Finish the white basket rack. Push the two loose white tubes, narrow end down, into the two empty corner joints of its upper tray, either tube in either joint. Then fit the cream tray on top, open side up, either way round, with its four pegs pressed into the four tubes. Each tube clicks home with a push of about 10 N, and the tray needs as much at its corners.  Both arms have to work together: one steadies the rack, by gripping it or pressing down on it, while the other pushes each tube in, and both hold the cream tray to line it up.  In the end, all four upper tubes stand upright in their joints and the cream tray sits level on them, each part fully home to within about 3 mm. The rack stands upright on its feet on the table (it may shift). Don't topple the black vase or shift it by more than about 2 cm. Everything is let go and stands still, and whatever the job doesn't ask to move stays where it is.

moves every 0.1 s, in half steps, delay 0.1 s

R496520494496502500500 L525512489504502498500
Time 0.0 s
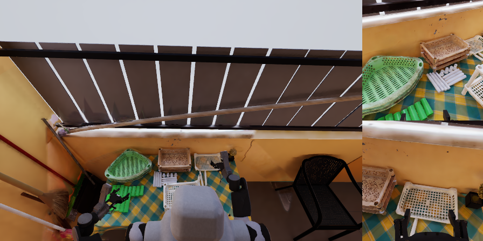C547 R569763387486557581599500517070e586758261 L412764334533559574591500459071e439735218

R489538489494506500500 L551524477508506496500
R481560481490508500490 L576540464510508492494e552466451
R477572475488508501490 L588546458512508491494e553452445
R477578475486508501487 L598556447510510492492
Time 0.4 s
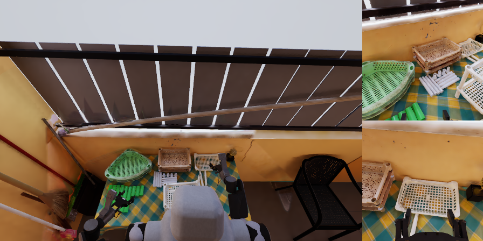C547 R567771385491561579599500512065e582758258 L423768330538552576589502455067e447733213

R477578475486508501492 L598552451511508489495
R475576475488508501489e481498479 L596550455511508489493e540460468
R475576473488508501492e485498481 L594550453511508489495e520454469
R475578473486508499489 L598554449509510490494
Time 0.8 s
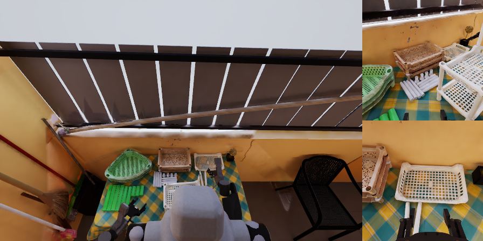C547 R564786380496567574600500505050e576758254 L443777321545542579586502449059e458726206

R475576475486508501493 L596554451509510490500
R475574475488508501490 L596550455511508489494e509482490
R479576475488510501493e490498494 L594550455511508489495e494484490
R479564477488508501492e502500500 L582544456506510490495
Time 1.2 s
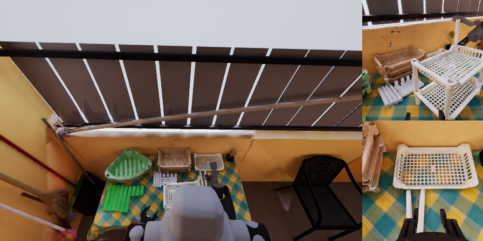C547 R560801376502573568600500498038e571758251 L462787312553531579582503444053e462722204

R485548483492504498495 L561534469506506492500
R492522494 L531516486e488498499
R494508496 L512506495e482494497
L504502496
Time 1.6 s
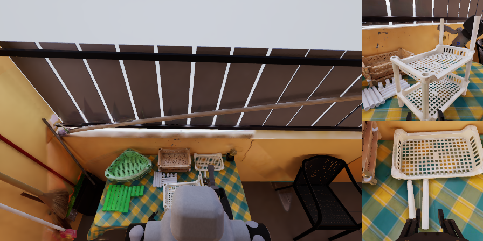C547 R557808373504576565600499495032e570758251 L472792307557526578581501441049e461722204

hold
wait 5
R500524506 L509504512
R501548512 L519508523
R501558512 L528510535e476512507
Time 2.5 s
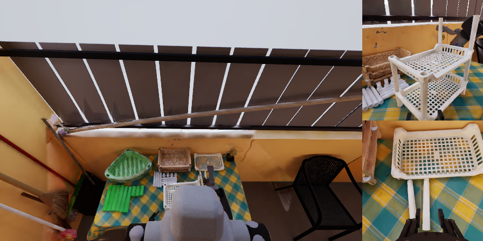C547 R557812374504576565600500494032e571758252 L473793308557526578580501440049e460722204

R502554510e531504522 L530510539e464512510
R502544508e535502520 L532510530500504500489
R506536506 L525508529500502500489
R502524504 L517506525500500500489e474510509
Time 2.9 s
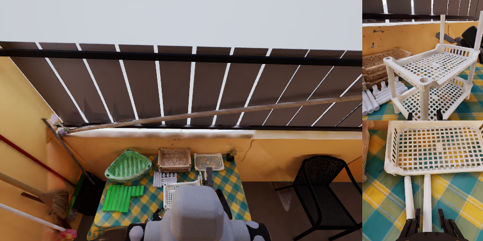C547 R557822375504576565600500494032e574759255 L478796315557526578580501440043e456725206

R502520502 L515504519500500500494e464506508
R502510502500498500469 L512504505500502500463
R502504502500498500469e514500507 L504502502500502500465
R502500502500500500482e512500505 L500502500500502500479
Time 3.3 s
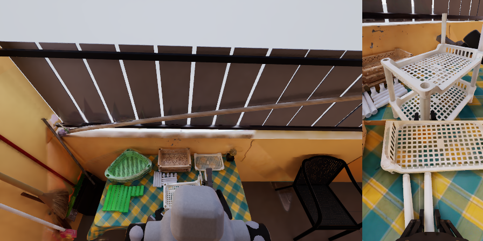C547 R557825376503576565600500495017e575759256 L481796318557526578580501441019e452726207

R502500502500500500486 L500500500500500500485
R500500500500500500486 L500500500500500500485
R500500500500500500486 L500500500500500500485
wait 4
R500470496
R500440492
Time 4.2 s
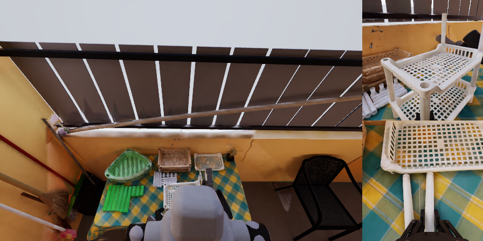C547 R557824375503576564600500495016e577759256 L481796318557526578580501440016e452727207

R487414513510482496490
R475404529518466491490e567492513
R472400543525456485490
R467398552529450483490
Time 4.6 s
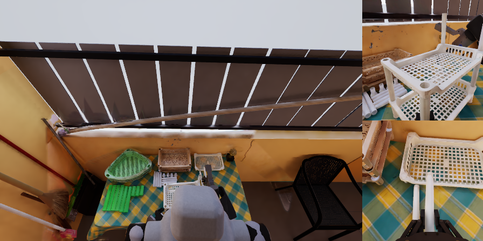C547 R553808378495571570599495511016e585757257 L481796318557526578580501440016e452727207

R463400552531448478490
R462398550531448478490
R456398544533448476490
R456396542537448474490
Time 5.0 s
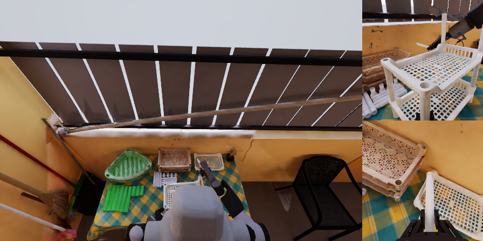C547 R544788388476557578587477544016e603751267 L481796318557526578580501440016e452727207

R447402531541446472490
R447404527542448468490
R441410515544448468490
R436410511548448468490
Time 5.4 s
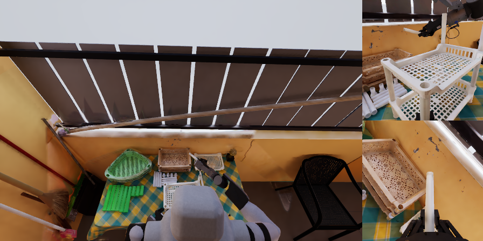C547 R533769393455541579557445561016e615742280 L481796318557526578580501440016e452727207

R436422499548450466490
R434428493550450467490
R431438485551452469490
R431444479553454469490
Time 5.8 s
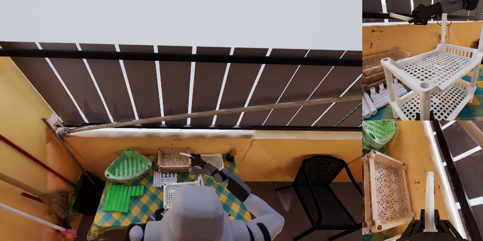C547 R518753392434527570518415549016e620735289 L481796318557526578580501440016e452727207

R426452470555454469490
R426458464555454471490
R426464454555454473490
R425468450555454473490
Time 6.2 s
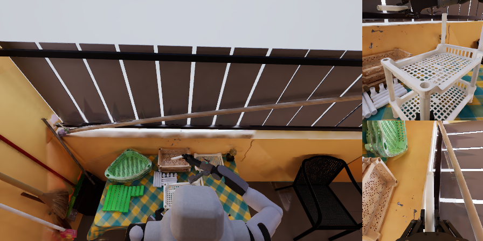C547 R503744385417518553486402512016e619731297 L481796318557526578580501440016e452727207

R429476441555454475490
R431478437555454477490
R436486429555452477490
R440488423555452477490
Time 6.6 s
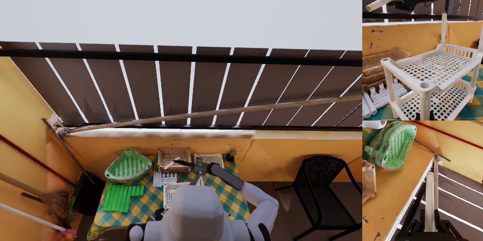C547 R489740372406518529471411464016e616728305 L481796318557526578580501440016e452727207

R448494416553452477490
R451496408553448477490
R463500402553446479490
R471504397553446479490
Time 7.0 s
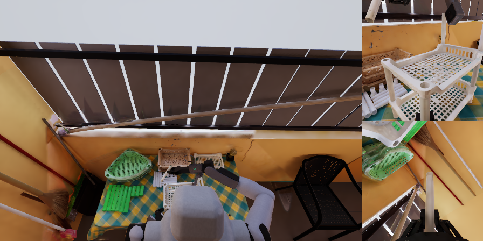C547 R479741354404529503479439424016e613723313 L481796318557526578580501440016e452727207

R481510395553446479490
R487510393551446479490
R495514396551444479490
R499512396551442481490
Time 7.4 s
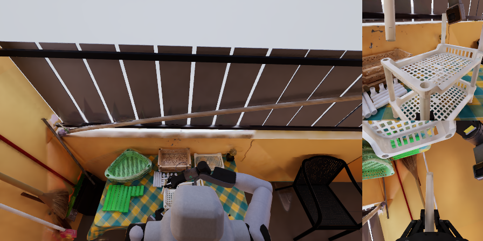C547 R476744332414547481507474404016e610715321 L481796318557526578580501440016e452727207

R504520410545450484490
R504526420539456486490
R502530454522474491490
R497530482508490498490
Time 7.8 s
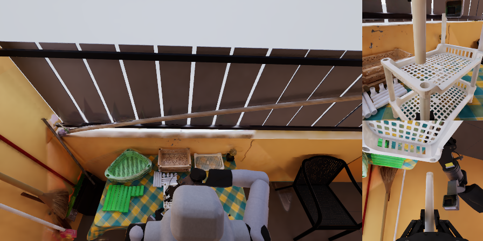C547 R477749316428563471537499407016e605707327 L481796318557526578580501440016e452727207

R498520498
R498508496
hold
hold
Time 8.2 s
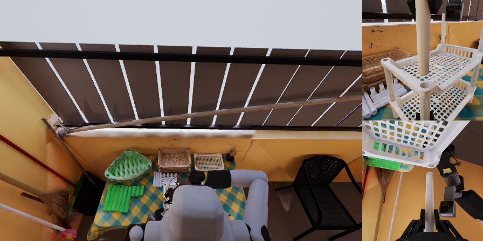C547 R477752315430565470540501408016e604707328 L481796318557526578580501440016e452727207

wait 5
R500506498
R500512498500500498490
R502518498
R502520498502502498490
R502516498e498486506
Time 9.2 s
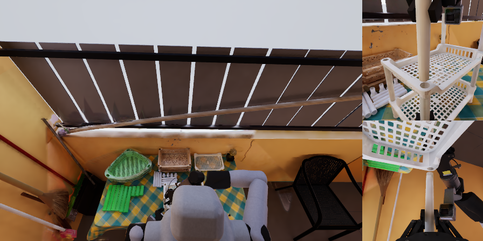C547 R477755314430565471539502408016e603707328 L481796318557526578580501440016e452727207

R502514496e496484506
R502516502
R500512500
R502512502
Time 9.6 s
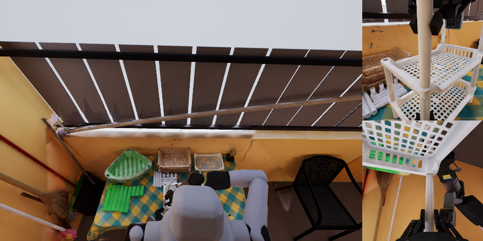C547 R477758314430565471539502408016e603706328 L481796318557526578580501440016e452727207

R502514502
R504516502e498488504
R506518502e498484506
R508518504
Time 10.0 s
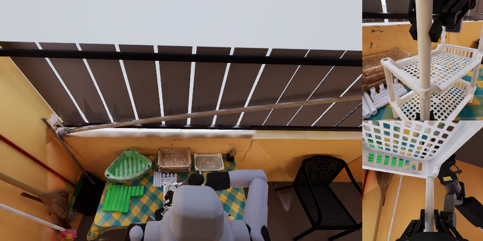C547 R477760314429565471539502408016e603706329 L481796318557526578580501440016e452727207

R506512504
R506510504
R506510504
R506510504
R506510504
R506510504
R506510504
R506510504
R502506502500500498530
R500500500500500500530
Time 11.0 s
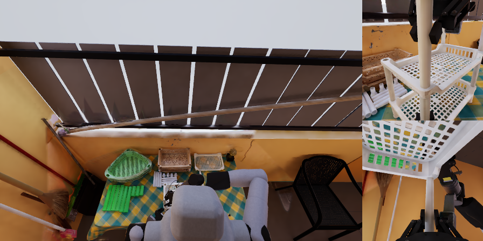C547 R477760314429565471540502408018e603704329 L481796318557526578580501440016e452727207

R504468500500500500523
R508436502500500500505
R511406511500502502500
R515394515
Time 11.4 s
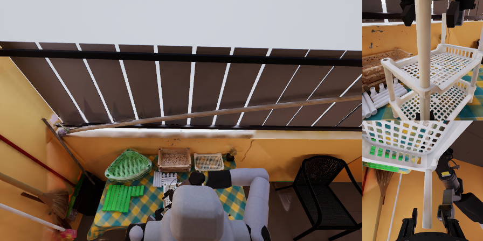C547 R478753314430565470539501408044e604702329 L481796318557526578580501440016e452727207

R522414533488514501500
R525438551476526499500
R534474576462542500500
R538496590452552500500
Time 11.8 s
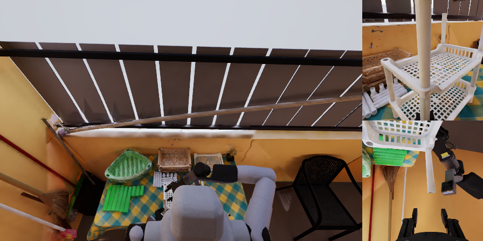C547 R482738321426561471527488405044e610697326 L481796318557526578580501440016e452727207

R547514596444556499500
R549514598444558501500
R553518598444558501500
R557520595444556503500
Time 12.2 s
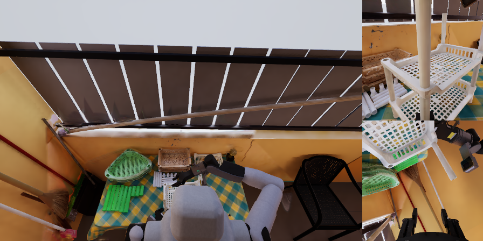C547 R491739339416551481490450414044e618703318 L481796318557526578580501440016e452727207

R559524593444554505500
R563528591444554505500
R564532583444554507500
R566534577444554509500
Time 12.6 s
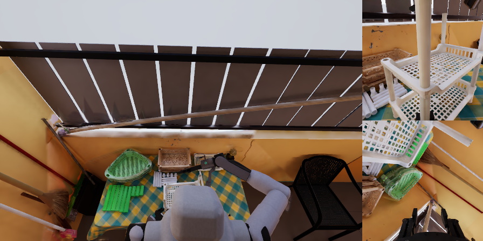C547 R502743358409542496465420452044e624706311 L481796318557526578580501440016e452727207

R569544565442552511500
R571550557442552511500
R570558545442552511500
R568558537445552513500
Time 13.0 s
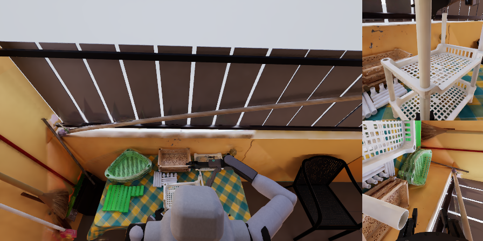C547 R515751371408536516464407504044e629707304 L481796318557526578580501440016e452727207

R567566525443552513500
R567568519443550515500
R563572509445550515500
R560574507445552515500
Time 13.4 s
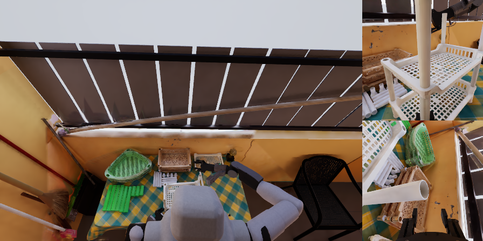C547 R529763378414536535486416553044e632708297 L481796318557526578580501440016e452727207

R556576497445550515500e510514463
R552578495445550515500e508516468
R546578492445554517496
R541578488447554515500
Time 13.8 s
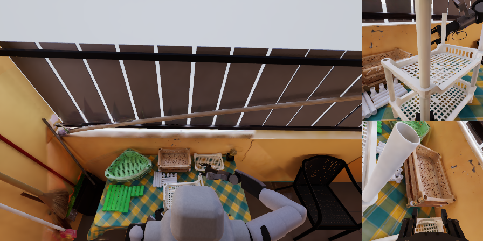C547 R540779379426545550522445581043e634710291 L481796318557526578580501440016e452727207

R533578482448554511500
R527578481450556508500
R513578475450556506500
R505578472450556504500
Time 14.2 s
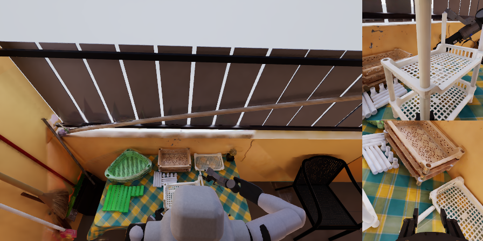C547 R548797376447562558560480577041e633714289 L481796318557526578580501440016e452727207

R495560476460544504500
R491546482470532501500
R494522494486516501500e486528499
R494502500e494514494
